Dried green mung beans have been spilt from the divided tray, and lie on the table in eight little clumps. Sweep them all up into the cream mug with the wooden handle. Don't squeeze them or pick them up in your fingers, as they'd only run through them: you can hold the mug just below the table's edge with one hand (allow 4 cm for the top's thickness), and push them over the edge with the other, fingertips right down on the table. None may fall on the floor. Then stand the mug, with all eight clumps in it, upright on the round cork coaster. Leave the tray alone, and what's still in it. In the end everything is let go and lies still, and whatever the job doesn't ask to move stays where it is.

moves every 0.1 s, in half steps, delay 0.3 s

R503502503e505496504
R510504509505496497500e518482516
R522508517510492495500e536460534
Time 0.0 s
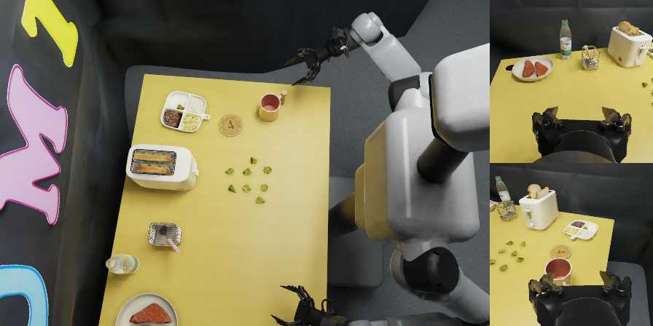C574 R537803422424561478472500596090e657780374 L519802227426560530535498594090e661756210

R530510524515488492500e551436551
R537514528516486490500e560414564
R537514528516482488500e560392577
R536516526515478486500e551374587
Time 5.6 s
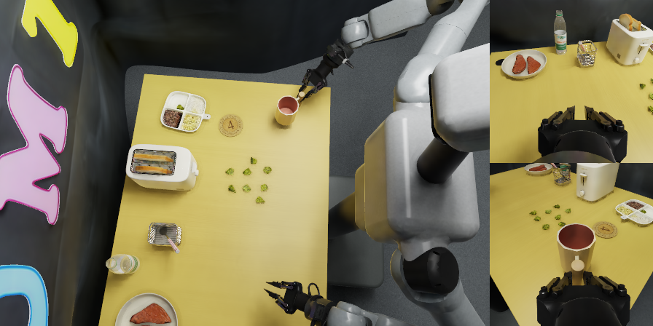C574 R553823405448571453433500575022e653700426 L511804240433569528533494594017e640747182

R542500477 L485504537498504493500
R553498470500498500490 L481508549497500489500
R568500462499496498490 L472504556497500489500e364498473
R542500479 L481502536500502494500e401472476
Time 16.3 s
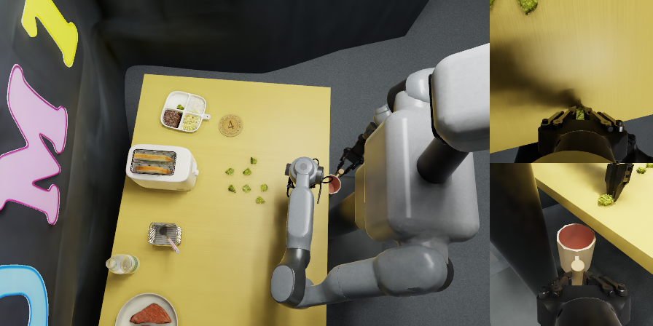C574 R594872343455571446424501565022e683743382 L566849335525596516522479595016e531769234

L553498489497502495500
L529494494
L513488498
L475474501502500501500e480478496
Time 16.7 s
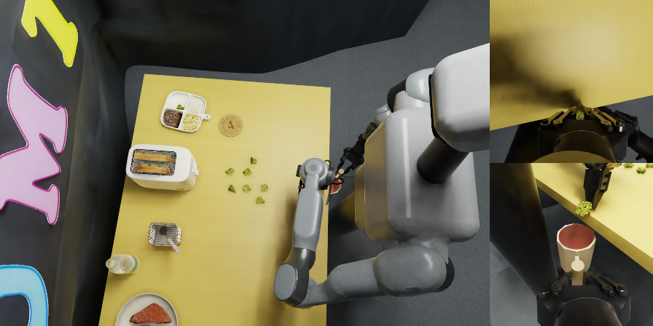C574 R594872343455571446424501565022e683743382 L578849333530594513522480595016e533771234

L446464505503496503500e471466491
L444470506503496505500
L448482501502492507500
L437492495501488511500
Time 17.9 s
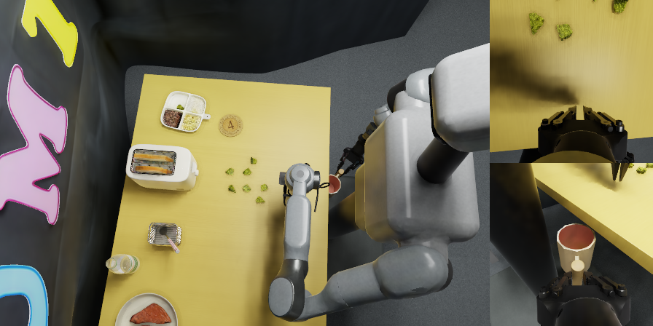C574 R594872343455571446424501565022e683743382 L551844329513598517507482598016e529763226

L430494496503486511500
L440496497503490509500e488478490
L451496496502492509500e487478494
L472496496499496504500
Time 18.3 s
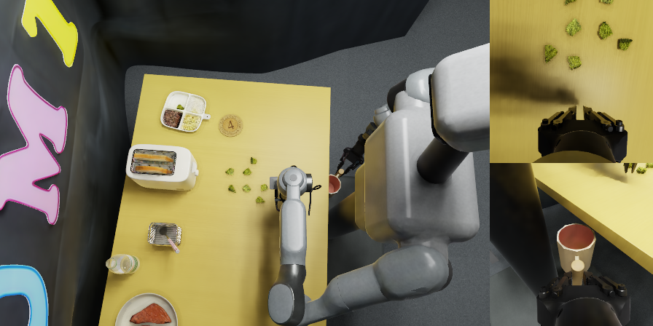C574 R594872343455571446424501565022e683743382 L537844328503598519499481598016e528761223

L468482496
L449466495
L454472499
L481488501
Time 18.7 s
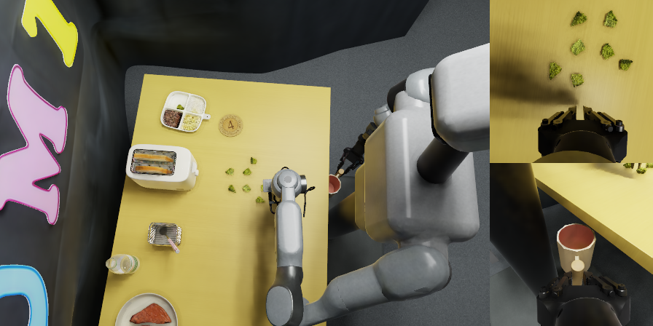C574 R594872343455571446424501565022e683743382 L529843327498598520495480598016e526758221

hold
L502496501
L502496501
L502496501
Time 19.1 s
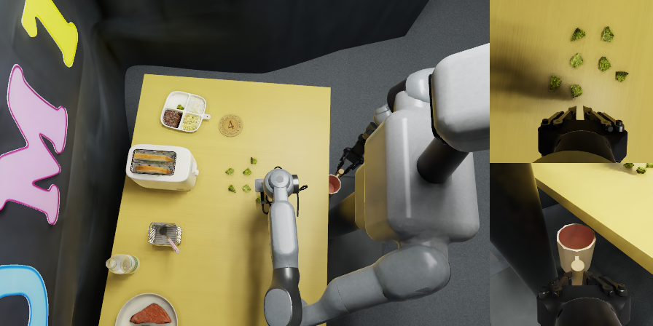C574 R594872343455571446424501565022e683743382 L523840326498598520495480598016e525755221

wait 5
L471508498
L443516495
L447514494
L451514496
L449520497
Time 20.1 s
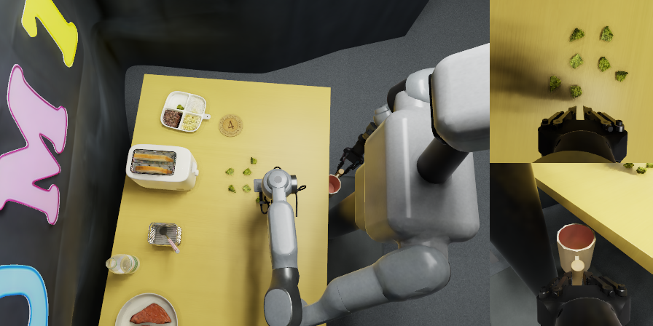C574 R594872343455571446424501565022e683743382 L520840326499598520496480598016e525755221

L457526495e508514502
L482528499e512522502
L502528501
L499522502
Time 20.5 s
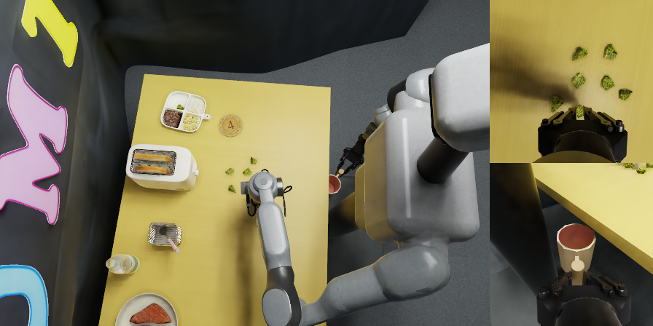C574 R594872343455571446424501565022e683743382 L510843325498598520496480598016e524754221

L504514501
L510508501
L524502505
L536502507
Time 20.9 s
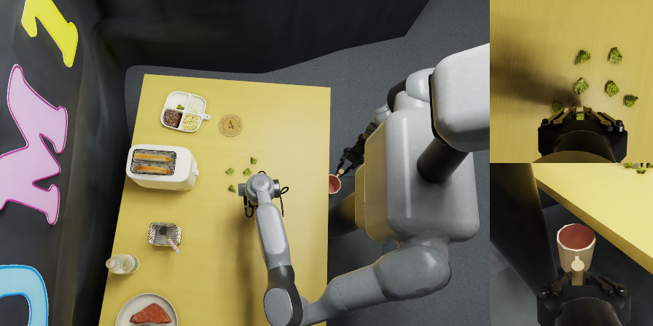C574 R594872343455571446424501565022e683743382 L509848325498598520495480598016e526757222

L556502507501500496500
L567502506502500494500
L571502507500502492500
L571502507500504492500
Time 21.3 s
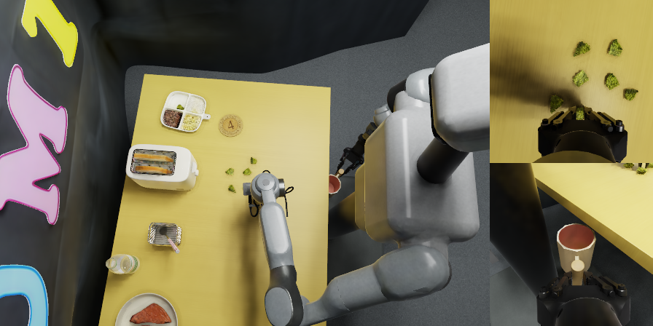C574 R594872343455571446424501565022e683743382 L514848326498598520495480598016e527759222

L569502508500502492500
L573502508500502492500
L572500509500502492500
L572500509500504492500
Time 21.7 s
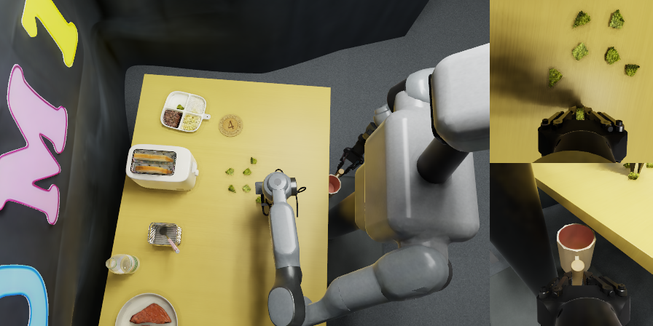C574 R594872343455571446424501565022e683743382 L528848327503598521494480598016e529761221

L572500509501504490500
L573500508501502490500
L570500509500502492500
L572502509500502492500
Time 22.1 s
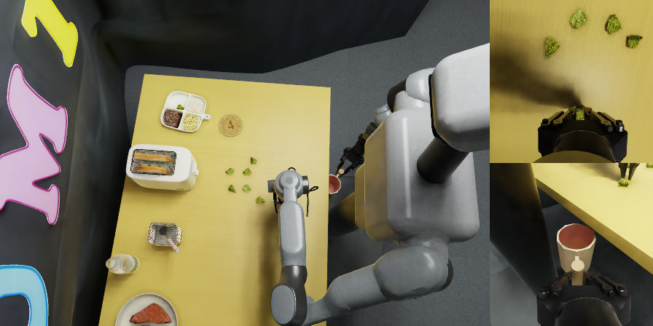C574 R594872343455571446424501565022e683743382 L541848328509597521495480598016e531764222

L570502509500502492500
L571502507500502492500
L570500509500502492500
L571500507500504492500
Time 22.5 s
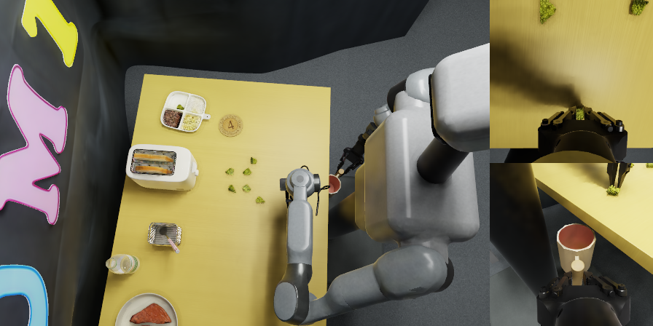C574 R594872343455571446424501565022e683743382 L555848330516597521494480598016e533768224

L571500507500502492500
L571500507500502492500
L561500506500502492500
L550500507
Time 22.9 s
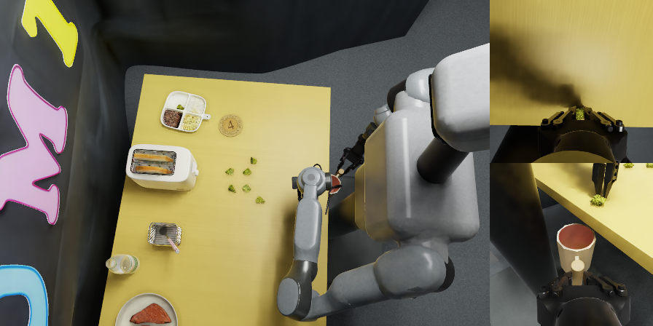C574 R594872343455571446424501565022e683743382 L569848331521595521495480598016e536771226

L528496504
L514490502
L475478499
L446466498501498502500
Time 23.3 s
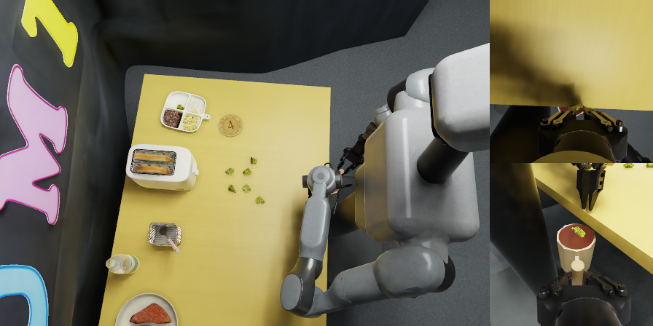C574 R594872343455571446424501565022e683743382 L579848332526594521494480598016e538774228

L449476501
L452490494500496506500
L443498483499492510500e483476480
L431498481498492512500
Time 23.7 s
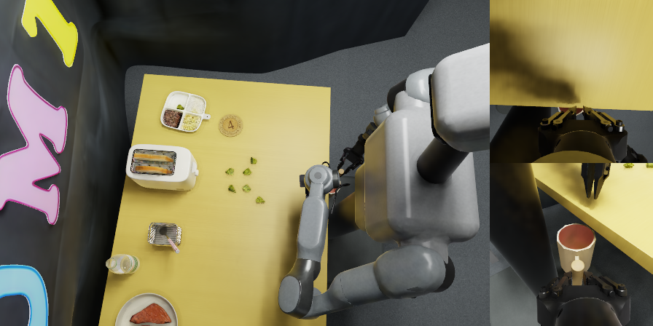C574 R594872343455571446424501565022e683743382 L575844332525594521494480598016e536772226

L434500482498492512500
L432500482498492512500
L434500482499492510500
L432498483499492510500
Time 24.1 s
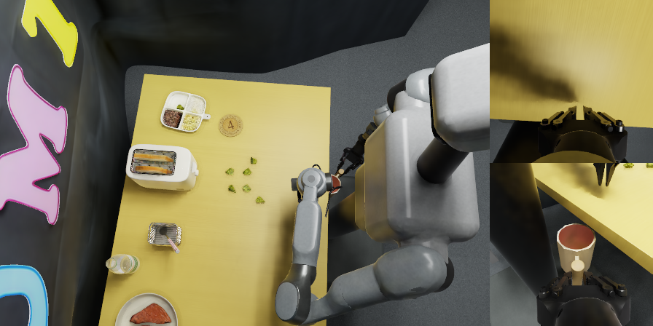C574 R594872343455571446424501565022e683743382 L563843329518596521491480598016e533768223

L426500482498490512500
L428500482498490512500
L432502482499490510500
L427502480498490512500
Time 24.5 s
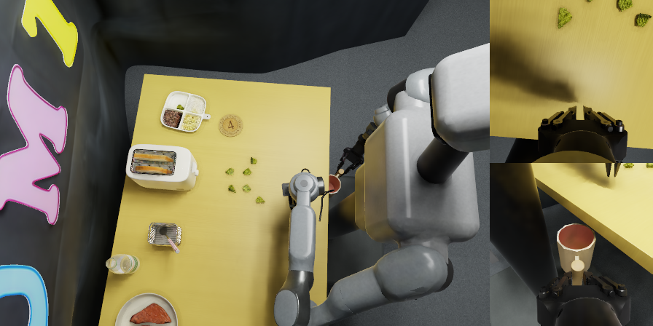C574 R594872343455571446424501565022e683743382 L550843325510597521487480597016e532764218

L429502480498492512500
L434500484499492510500
L438500483499492510500
L444500485499492510500
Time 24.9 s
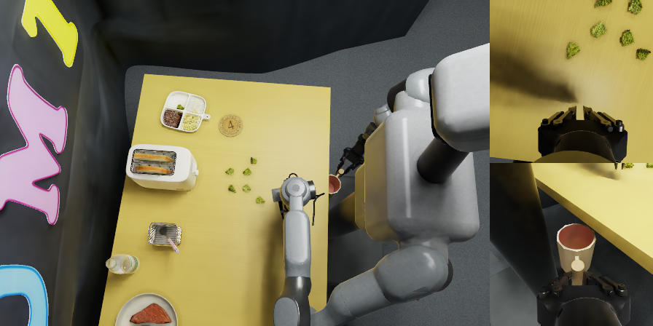C574 R594872343455571446424501565022e683743382 L537843321501598520483480597016e531761215

L455500489500494508500
L452486487e486474490
L442470484e483466487
L455478489
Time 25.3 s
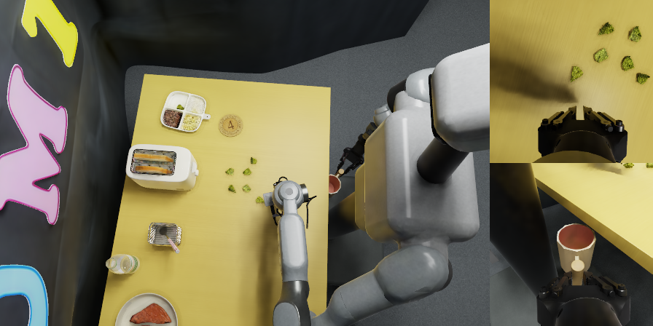C574 R594872343455571446424501565022e683743382 L526843318494598519479480596016e531758212

L482494497
hold
hold
L471512491
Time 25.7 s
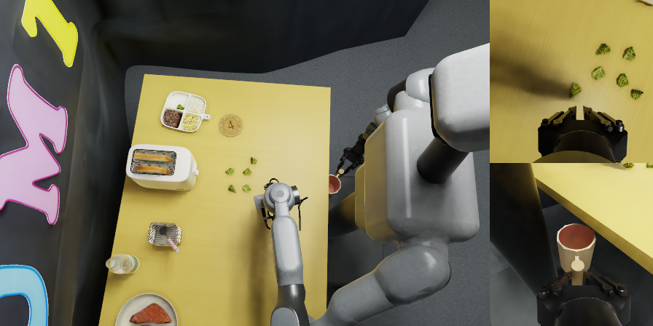C574 R594872343455571446424501565022e683743382 L518839316492598520479479595016e529754210

L445520483
L446514484
L448514486
L443518487
L455526489e508514502
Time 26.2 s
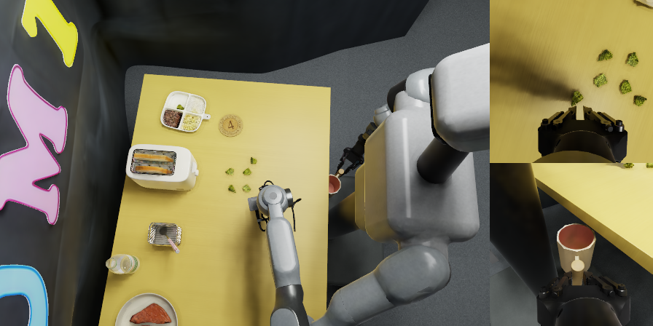C574 R594872343455571446424501565022e683743382 L513841314493598519479480596016e529753210

L481528494e513524504
L502528501
L499522502
L501510504
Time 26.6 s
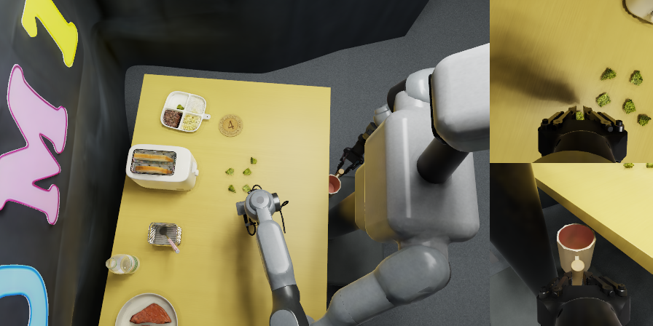C574 R594872343455571446424501565022e683743382 L504845311492598519479480596016e529754210

L510506503
L523502507
L536502511
L552500516501502496500
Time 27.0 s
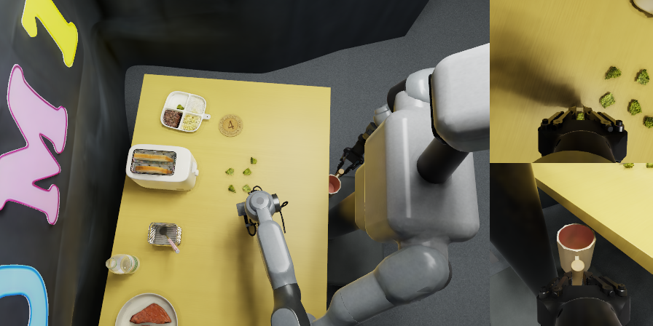C574 R594872343455571446424501565022e683743382 L505848311493598519478480595016e531756210

L559500518502502494500
L565500520502502492500
L565500520502502492500
L563500519502502492500
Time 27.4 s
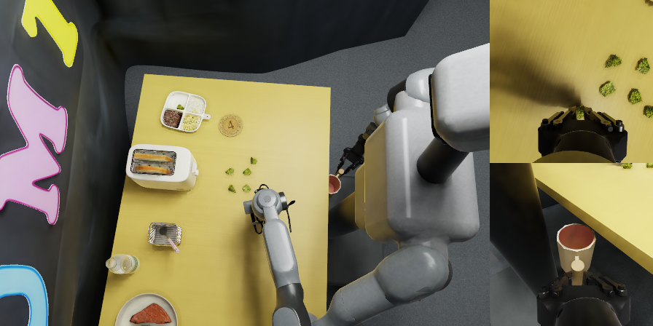C574 R594872343455571446424501565022e683743382 L512848313494598520478480595016e531758210

L565500520500502492500e514524508
L566500518500502492500e514524510
L563498521504502493500
L561500519502502494500
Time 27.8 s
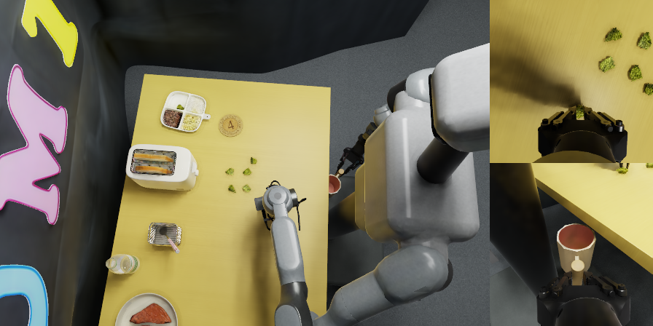C574 R594872343455571446424501565022e683743382 L524848317499598520478480595016e533761211

L563500519502502494500
L565500520502504492500
L564500517502502492500
L563500519502502492500
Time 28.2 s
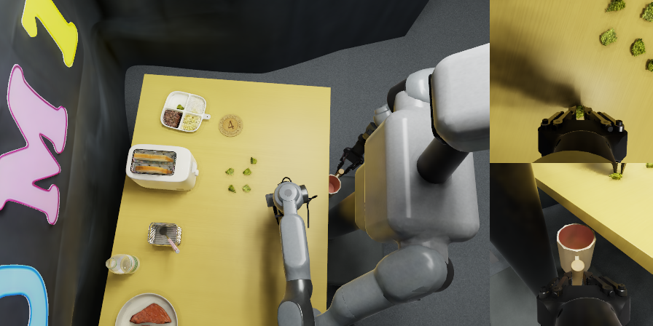C574 R594872343455571446424501565022e683743382 L536848320504598521478480595016e535765213

L564500517502502492500
L562500517502502492500
L564500517502502494500
L563498519502502494500
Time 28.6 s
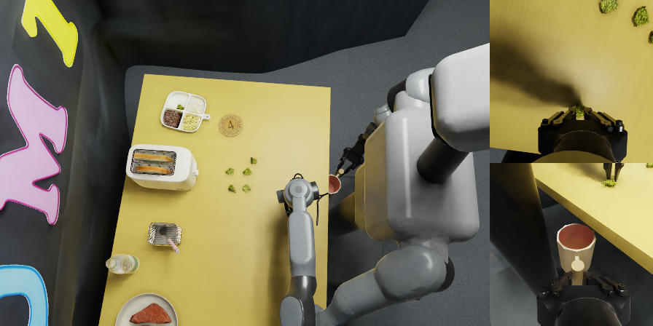C574 R594872343455571446424501565022e683743382 L548849324510597523478480595016e537768215

L565498520502502492500
L562500517502502492500
L562500517500502492500e502510520
L562500517502502492500e502510521
